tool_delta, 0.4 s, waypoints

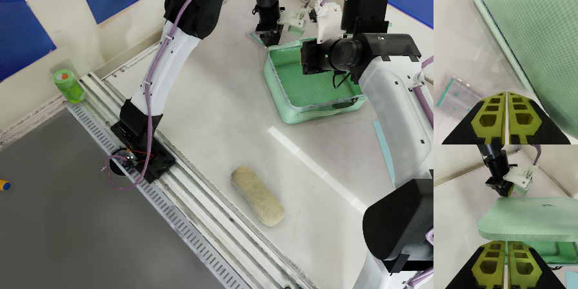R 218 490 461, -15 73 67, 98 1 21, 0. L 182 635 640, 29 95 -13, -29 -4 -96, 0. Camera 692, 1 90 43, 100 -1 0

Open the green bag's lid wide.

R500501502499500500501 L502497494503500501501
